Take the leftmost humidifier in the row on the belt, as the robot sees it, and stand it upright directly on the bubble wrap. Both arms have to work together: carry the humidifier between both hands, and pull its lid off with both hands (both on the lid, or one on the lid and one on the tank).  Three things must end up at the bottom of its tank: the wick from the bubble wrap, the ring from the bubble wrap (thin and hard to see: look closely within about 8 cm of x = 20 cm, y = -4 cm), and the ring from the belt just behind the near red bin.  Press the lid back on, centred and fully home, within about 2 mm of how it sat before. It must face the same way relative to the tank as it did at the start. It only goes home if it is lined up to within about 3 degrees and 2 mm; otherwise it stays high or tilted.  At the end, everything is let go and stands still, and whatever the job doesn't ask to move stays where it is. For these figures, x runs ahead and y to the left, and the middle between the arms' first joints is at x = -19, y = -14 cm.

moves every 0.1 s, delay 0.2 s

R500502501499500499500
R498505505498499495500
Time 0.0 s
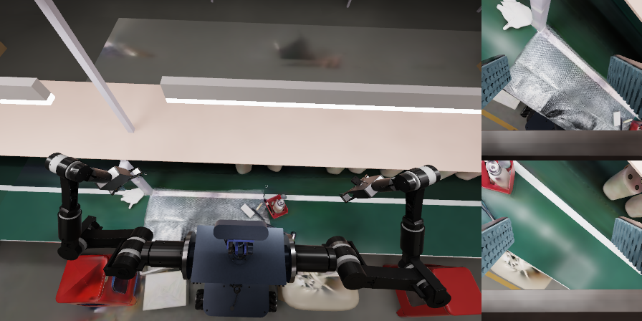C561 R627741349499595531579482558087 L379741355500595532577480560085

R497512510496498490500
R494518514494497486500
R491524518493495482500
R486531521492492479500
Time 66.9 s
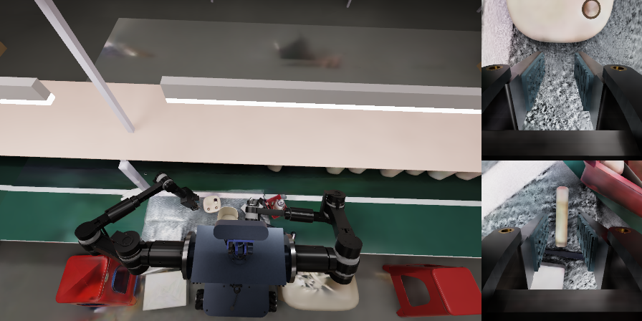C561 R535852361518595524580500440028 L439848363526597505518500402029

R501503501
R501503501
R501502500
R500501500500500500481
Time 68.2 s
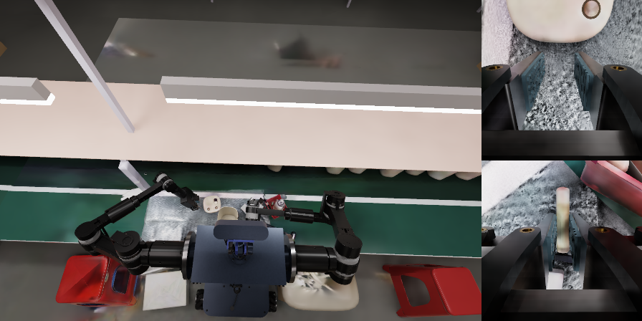C561 R535851361518595523580499440011 L439848363526597505518500402029

R462463489496504505500
R465464490496504505500
R468464492496505505500
R471464492496505505500
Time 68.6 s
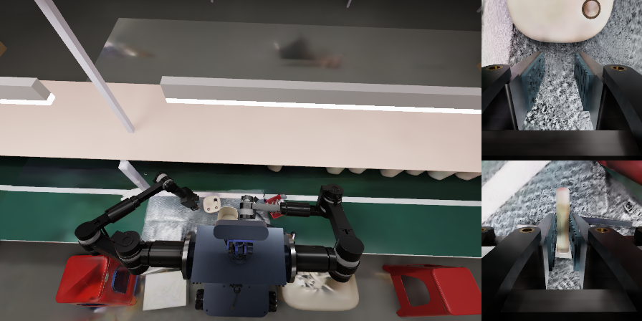C561 R519835356513598516574501433011 L439848363526597505518500402029

R474463493496505505500
R477463494496505504500
R480463495497505504500
R482464495497505505500
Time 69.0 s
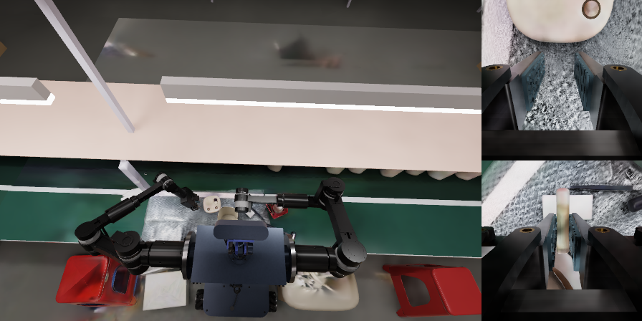C561 R510822353507599509569501428011 L439848363526597505518500402029

R490479498498503503500
R497494501
hold
hold
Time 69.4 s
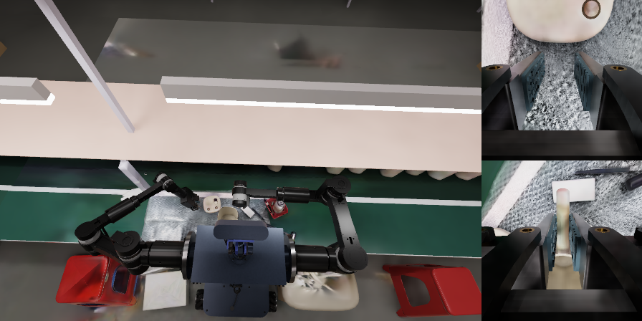C561 R505813353503600507566503425011 L439848363526597505518500402029

hold
R487496491499501501500
R460490470497502502500
R442486451495502503500
R452489455496501502500
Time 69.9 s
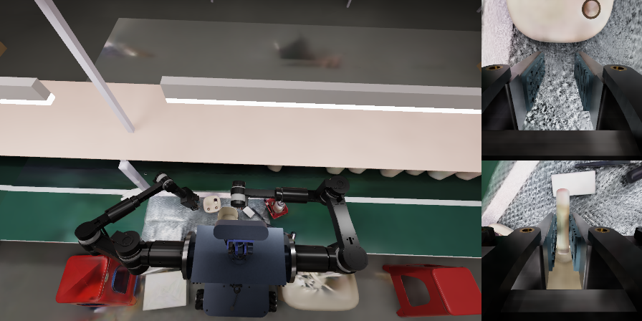C561 R498811348502600504564502423011 L439848363526597505518500402029

R479495479
R496499496
hold
hold
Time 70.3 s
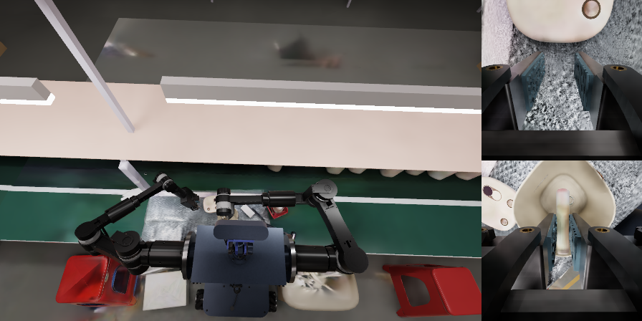C561 R485809336500600500564500423011 L439848363526597505518500402029

hold
R501506500
R502512499
R502514498
R501511499
R501511499
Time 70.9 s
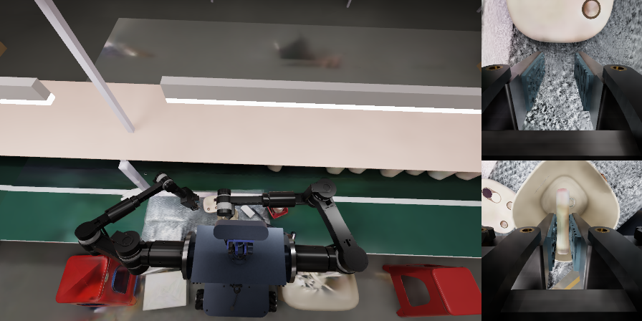C561 R485812336500600501563501423011 L439848363526597505518500402029

R501513499
R501515500
R500515500
R500515499
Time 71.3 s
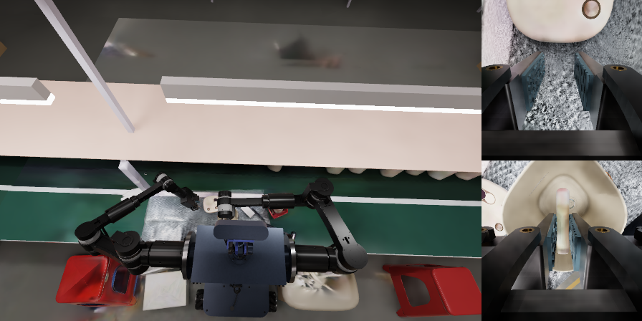C561 R486818336500600501563501423011 L439848363526597505518500402029

R500514499
R500514500
R500511500
R501512499
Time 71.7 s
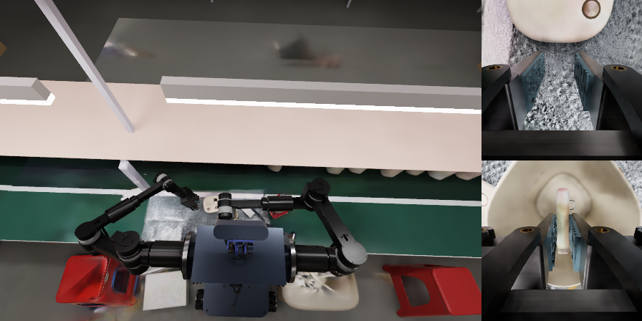C561 R486823336500600501563501423011 L439848363526597505518500402029

R501514499
R500514499
R500514500
R500515500
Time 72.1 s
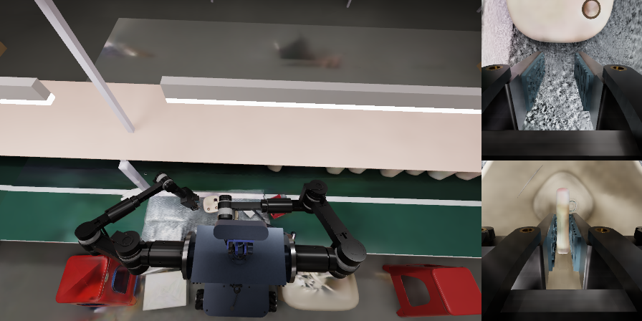C561 R486829336500600501563501423011 L439848363526597505518500402029

R500515499
R500514499
R501510499
R500510499
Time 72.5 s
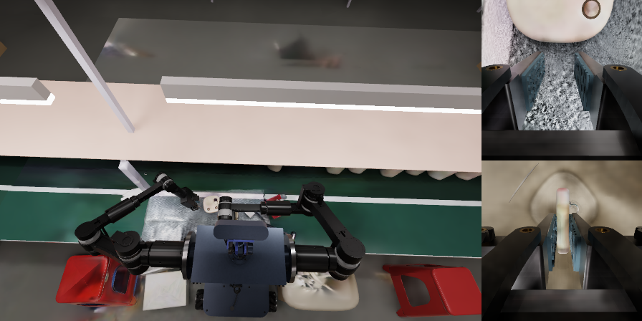C561 R486835336500600501563501422011 L439848363526597505518500402029

R500513500
R500514500
R500514500
R500515499
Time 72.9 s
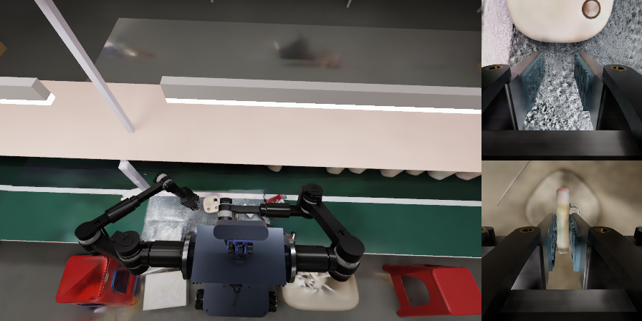C561 R487840336500600501563500422011 L439848363526597505518500402029

R500514499
R500513499
R500514500
R500514499
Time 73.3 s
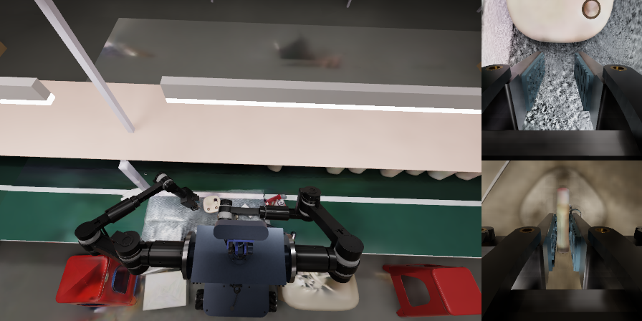C561 R487845336500600501563500422011 L439848363526597505518500402029

R500508499
R500503499499500500509
R500500500500500500509
R500500500500500500508
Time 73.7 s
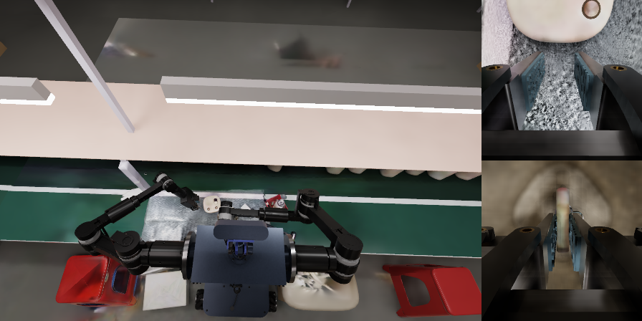C561 R487849336500600500563500422012 L439848363526597505518500402029

hold
hold
hold
hold
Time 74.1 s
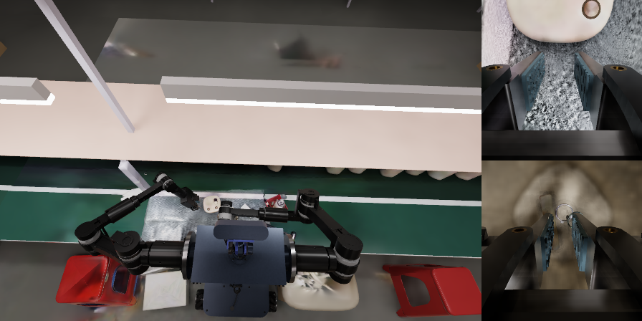C561 R487849336500600500563500422018 L439848363526597505518500402029

R500485500
R500471500
R500459502
R499452502
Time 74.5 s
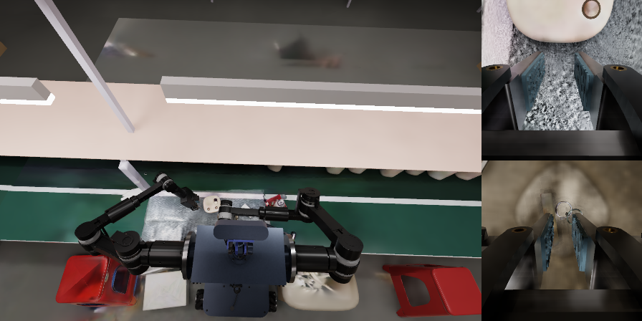C561 R486843336500600500563500423018 L439848363526597505518500402029

R499450502
R500451502
R500453502501499500512
R500455502501500500512
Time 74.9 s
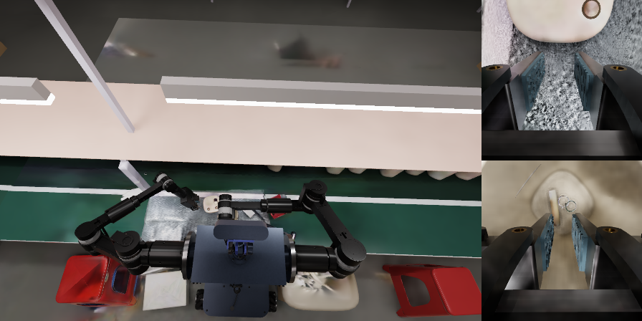C561 R486823336500600500563500423018 L439848363526597505518500402029

R496462519500503502509
R493468536499506503500
R493470542499507504500
R492470540499507504500
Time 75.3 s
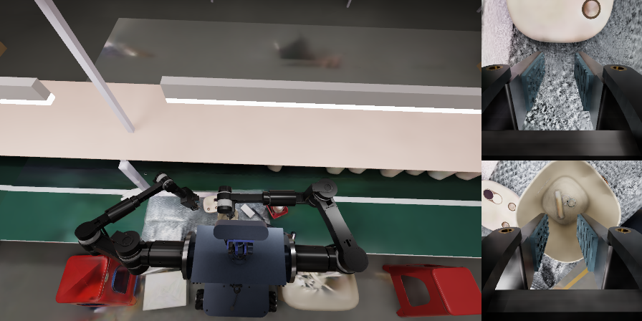C561 R485807343498600499560500420028 L439848363526597505518500402029

R495483523499504502500
R499495506
hold
hold
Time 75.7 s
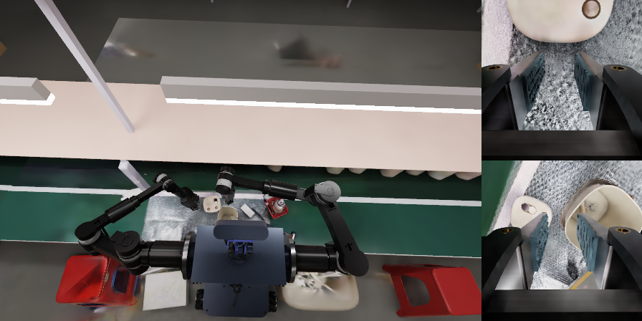C561 R483799354494600498555502417028 L439848363526597505518500402029

hold
R497505503499502501500
R490519512498506505500
R484537523496511509500
R483555530495515511500
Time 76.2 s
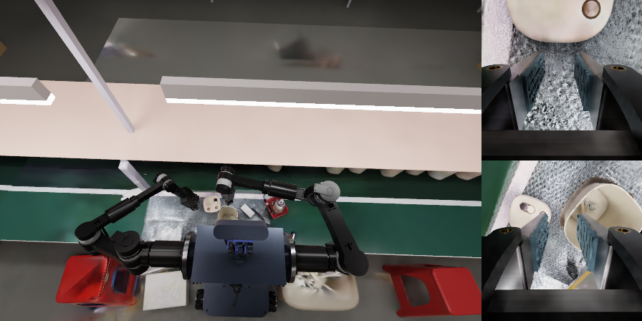C561 R481803355491600497553502415028 L439848363526597505518500402029

R487569529494518511500
R495577524494518509500
R502577517495516507500
R505566508496512504500
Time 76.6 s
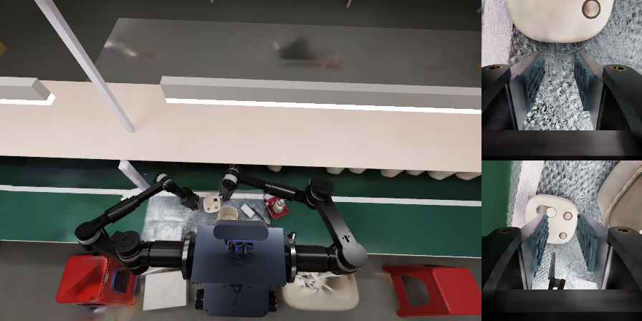C561 R476829368475597495530503405028 L439848363526597505518500402029

R505543502497507502500
R503517499499503501500
R501504500
hold
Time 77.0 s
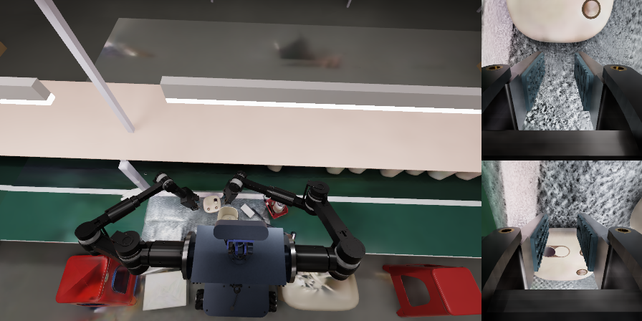C561 R478848370470595494518500402028 L439848363526597505518500402029

hold
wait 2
R499504499 L502505500
R497507498 L504509501
R498505499 L503506500
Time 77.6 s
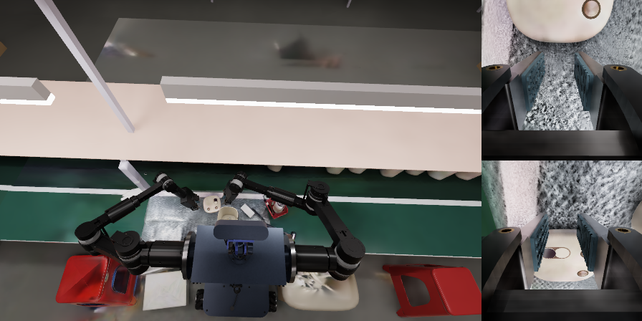C561 R478849370470595495518500402028 L439848362526597504518500402029

R498506499 L503506500
R497508500 L503508501
R497505499 L502505501
R498503499 L502503500
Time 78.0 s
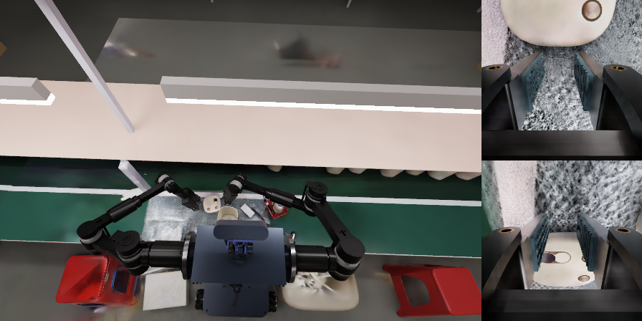C561 R477852370470595495518500402028 L441851363526597504517500402029

R497503499 L503503500
R496502499 L504503501
R496501499 L504502501
R497501499 L503500501
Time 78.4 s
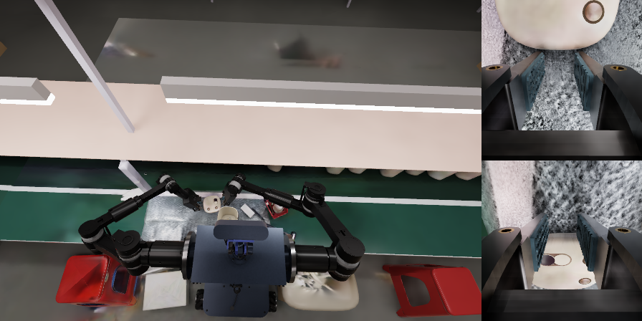C561 R476853370470595495518500402028 L442852363526597504517500402029

R497500499 L502500501
R497499499 L503500500
R497499500 L503499500
R497499500 L503498501
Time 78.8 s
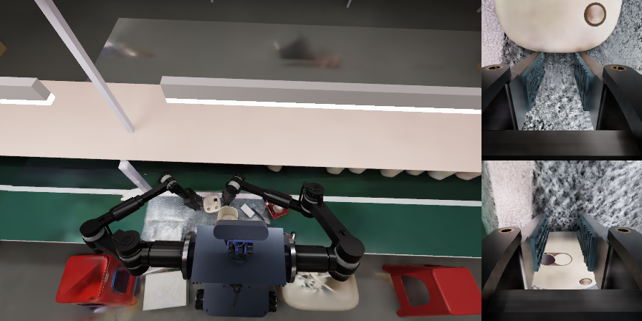C561 R475853370470595495518500402028 L442853363525597504517500402029

R496498499 L503498501
R497495499 L503496501
R498494499 L502494501
R498489499 L502488500
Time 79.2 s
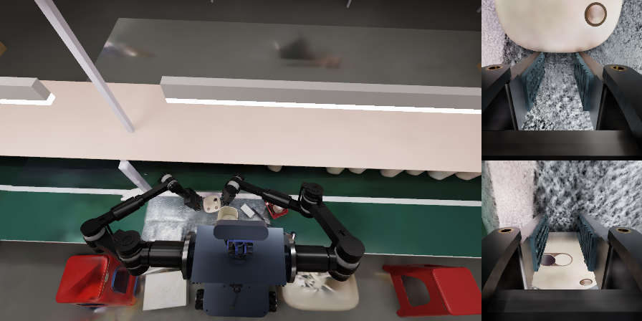C561 R475853370471596495517500402028 L442852363524597504517500402029

R498484499 L502484500
R498490499 L502490501
R498497500 L502497500
L503499500
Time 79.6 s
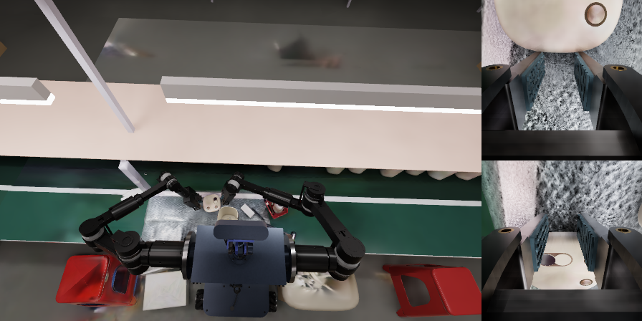C561 R475848370471596495518501402028 L442848364524597504518500402029

R498499499 L503499500
R498499499 L502499500
R498499499 L502499500
R498499499 L502499500
R498500499 L502500500
R499494499 L502495500501500494500
R499488500 L501490500502500488500
R499479500 L500481500503499485500
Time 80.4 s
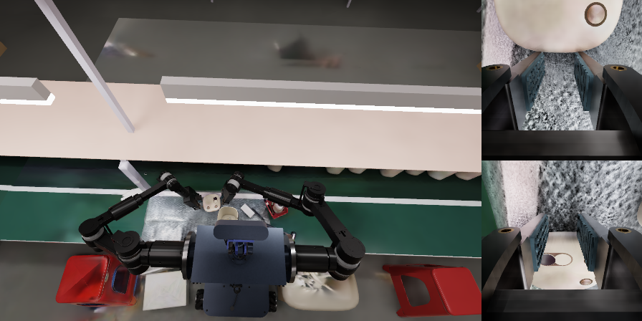C561 R475848370471596495517500402028 L442847363527596504517500401029

R499472499 L500475500503499485500
R499470499 L500473500503499485500
R499470499 L500472500502499486500
R499470499 L500472500502499486500
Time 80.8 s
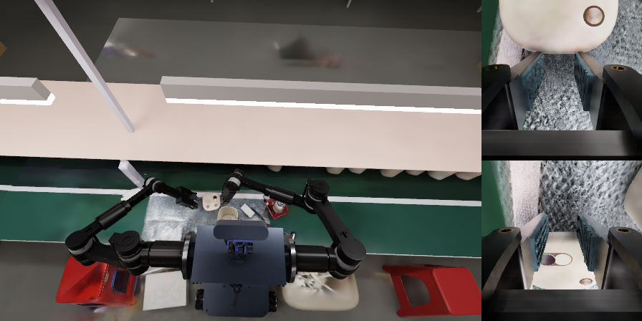C561 R476837370471596495517500401028 L442838363548588508516500401029

R499470500 L501472500503499485500
R499471499 L501473501502498485500
R499471499 L500473500502499486500
R499470499 L501472500502499486500
